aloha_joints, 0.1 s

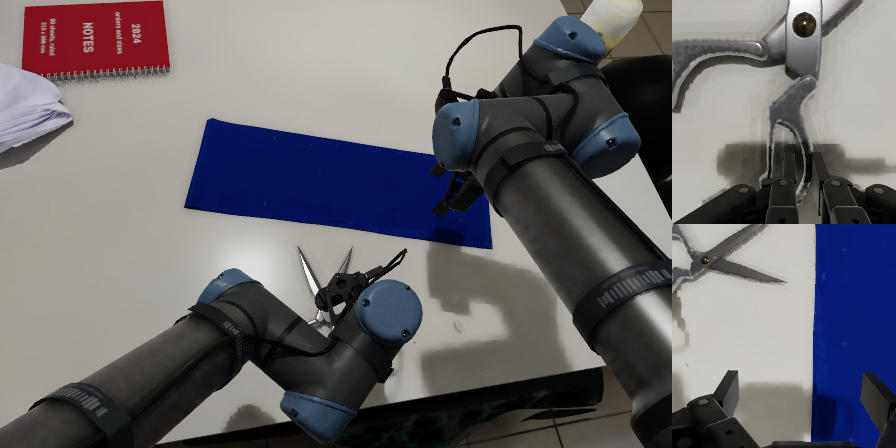R joints -89 -99 -103 -76 108 -74, 496 -351 177, -13 30 -95, 94 -25 -21, 82. L joints -137 -113 -112 -44 91 -66, 280 -188 22, 2 -1 -100, 32 -95 2, 13. Camera 154 -30 851, 40 -19 -90, -17 -98 13
[-2.391, -1.971, -1.947, -0.774, 1.584, -1.154, 0.15, -1.557, -1.723, -1.797, -1.325, 1.884, -1.300, 0.93]

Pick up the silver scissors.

[-2.394, -1.982, -1.931, -0.797, 1.590, -1.154, 0.00, -1.578, -1.710, -1.767, -1.375, 1.881, -1.322, 1.00]
